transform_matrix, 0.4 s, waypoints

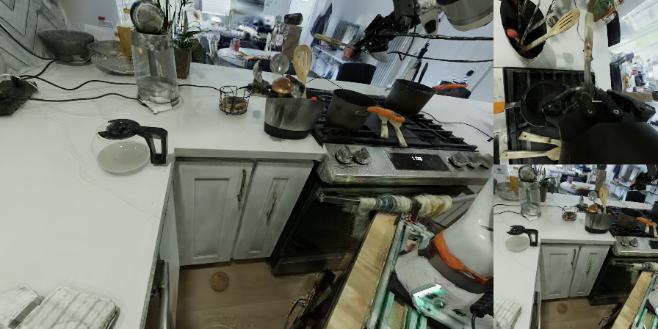R 508 -322 298, 67 -7 -74, 57 -58 58, 15. Camera 262 558 379, 45 -64 -63, -73 -66 15
matrix: 0.472 0.569 0.673 0.508 0.808 -0.584 -0.073 -0.322 0.352 0.578 -0.736 0.298; gripper: 0.015

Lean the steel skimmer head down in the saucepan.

matrix: 0.735 0.267 0.624 0.516 0.353 -0.936 -0.016 -0.327 0.580 0.231 -0.781 0.253; gripper: 0.000
